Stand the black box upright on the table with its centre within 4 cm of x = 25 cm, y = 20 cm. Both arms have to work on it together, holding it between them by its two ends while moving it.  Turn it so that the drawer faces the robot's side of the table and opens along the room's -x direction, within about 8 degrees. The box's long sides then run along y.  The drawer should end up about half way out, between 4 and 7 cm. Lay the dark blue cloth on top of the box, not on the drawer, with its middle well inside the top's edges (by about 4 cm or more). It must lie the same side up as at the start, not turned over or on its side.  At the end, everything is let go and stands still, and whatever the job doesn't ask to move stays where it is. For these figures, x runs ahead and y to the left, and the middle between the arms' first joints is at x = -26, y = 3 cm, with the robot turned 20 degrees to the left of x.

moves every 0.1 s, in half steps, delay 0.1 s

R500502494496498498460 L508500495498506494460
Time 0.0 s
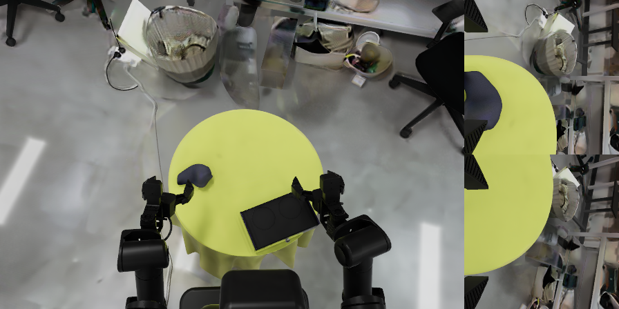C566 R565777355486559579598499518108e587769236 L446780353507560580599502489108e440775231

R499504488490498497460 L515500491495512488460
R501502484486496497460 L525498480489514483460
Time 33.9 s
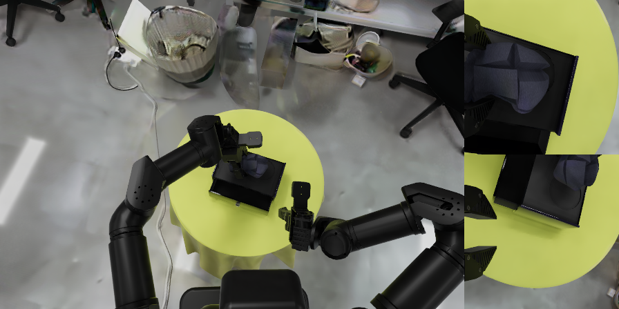C566 R548785323502590543600501493038e617683290 L510796367531595497490500400062e442704307

L504508498
L504502500e496510498
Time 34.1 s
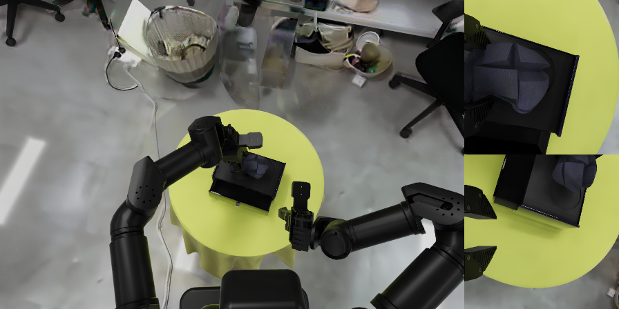C566 R548785323502590543600501493038e617683290 L510796367531595497490500400062e442705307

L504502498
L506500496
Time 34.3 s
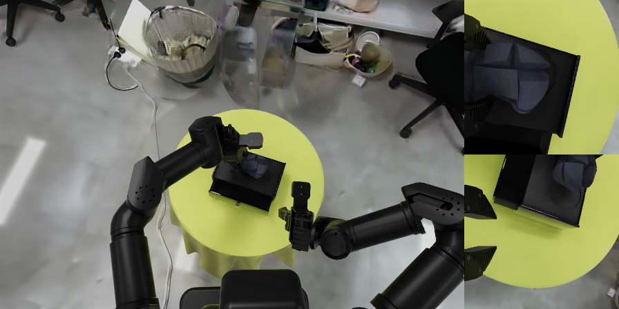C566 R548785323502590543600501493038e617683290 L510796367530595497490500401062e442705307

L504500498
hold
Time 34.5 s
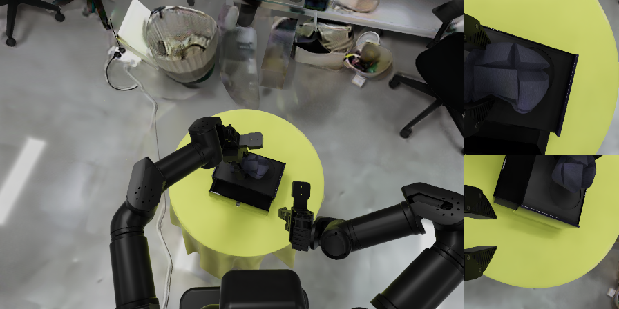C566 R548785323502590543600501493038e617683290 L510796366531595497490500401062e442706307

hold
hold
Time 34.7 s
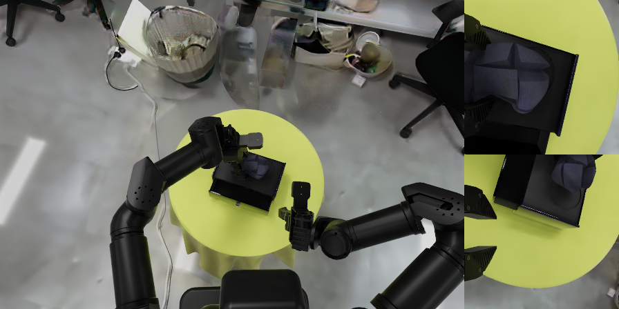C566 R548785323502590543600501493038e617683290 L510796366531595497490500401062e442706307

hold
hold
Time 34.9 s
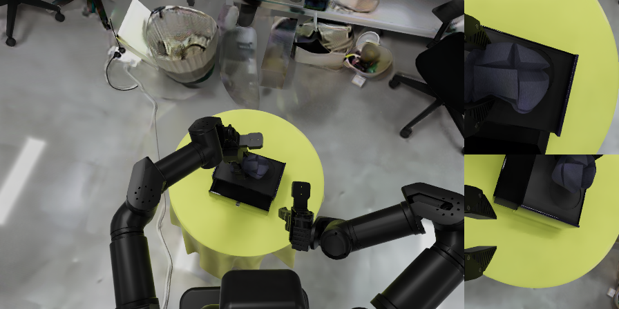C566 R548785323502590543600501493038e617683290 L510796366531595497490500401062e442706307

hold
hold
L500500500500500500540
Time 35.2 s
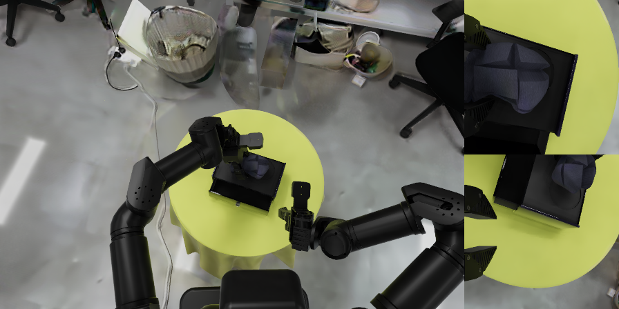C566 R548785323502590543600501493038e617683290 L510796366531595497490500401062e442706307

L500500500500500500540
L500500500500500500539
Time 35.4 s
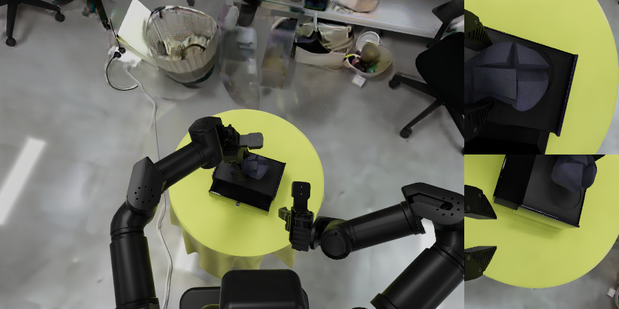C566 R548785323502590543600501493038e617683290 L510796366531595497490500401078e442706307

L500500500500500500521
L498480500500500500509
